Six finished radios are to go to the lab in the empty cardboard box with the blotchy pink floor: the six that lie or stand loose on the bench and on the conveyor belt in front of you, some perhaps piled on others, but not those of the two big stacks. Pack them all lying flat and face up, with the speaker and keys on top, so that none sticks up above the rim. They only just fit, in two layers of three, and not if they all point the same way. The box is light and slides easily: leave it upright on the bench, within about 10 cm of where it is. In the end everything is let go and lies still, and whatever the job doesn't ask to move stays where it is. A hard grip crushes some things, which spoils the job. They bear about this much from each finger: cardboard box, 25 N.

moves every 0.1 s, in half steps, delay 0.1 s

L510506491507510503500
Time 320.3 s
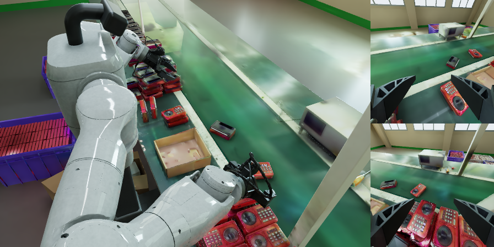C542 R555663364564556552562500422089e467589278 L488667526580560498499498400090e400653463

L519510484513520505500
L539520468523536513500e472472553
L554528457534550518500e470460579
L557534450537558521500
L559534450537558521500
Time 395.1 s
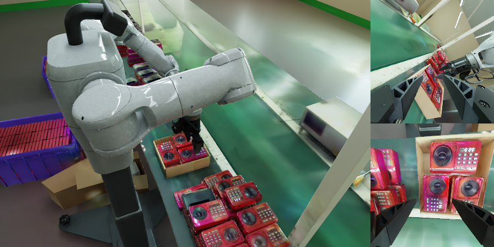C542 R510694430503600494465507593085e526580378 L506680479541529413464418456056e429604515

R515456489
R507480494
R503492497
hold
hold
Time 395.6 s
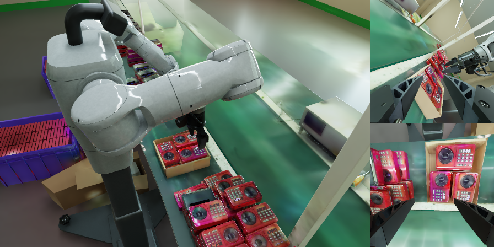C542 R512686428503600494466507594089e527573372 L506680479541529413464418456056e429604515

hold
hold
hold
hold
hold
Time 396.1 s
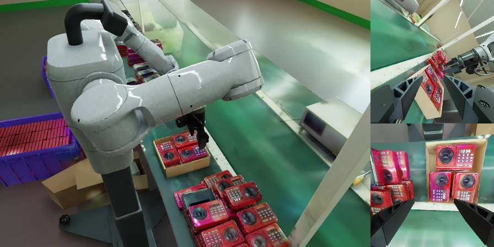C542 R512686428503600494466507594089e527573372 L506680479541529413464418456056e429604515

hold
hold
hold
hold
hold
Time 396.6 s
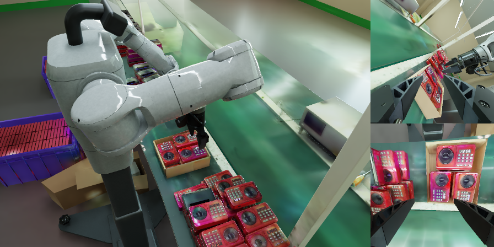C542 R512686428503600494466507594089e527573372 L506680479541529413464418456056e429604515

hold
hold
hold
hold
hold
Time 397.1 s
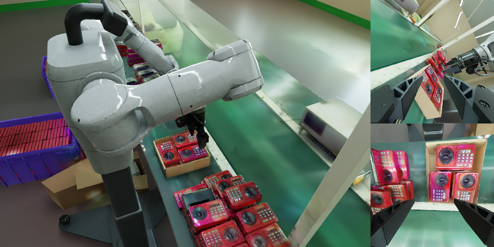C542 R512686428503600494466507594089e527573372 L506680479541529413464418456056e429604515

done
